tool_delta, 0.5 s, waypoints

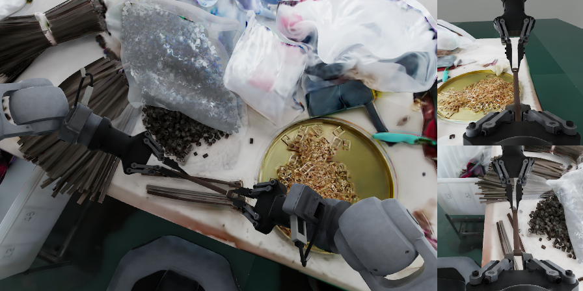R 28 675 71, -60 75 27, 41 0 91, 13. L -71 690 113, 85 38 -37, -40 0 -92, 8. Camera 876, 0 97 25, 100 0 0

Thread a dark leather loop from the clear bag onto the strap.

R504499504500500500494 L500500500500500500492
